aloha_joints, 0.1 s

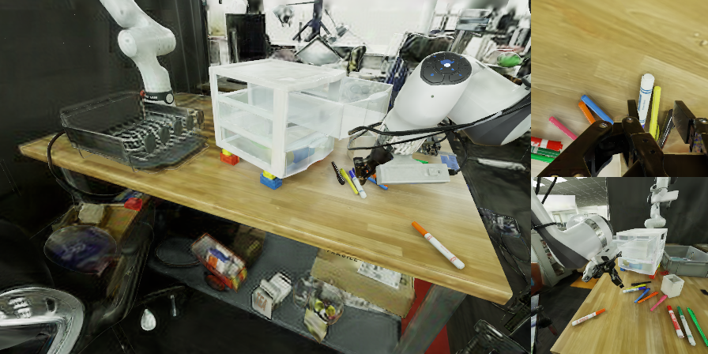R joints 7 29 -9 -128 -93 171 116, 559 10 71, 38 -21 -90, 45 89 -2, 33. Camera 180 530 445, 74 -39 -54, -46 -89 1
[0.123, 0.504, -0.161, -2.238, -1.623, 2.986, 2.029, 0.40]

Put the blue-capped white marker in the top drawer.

[0.111, 0.527, -0.161, -2.219, -1.636, 3.003, 2.048, 0.40]
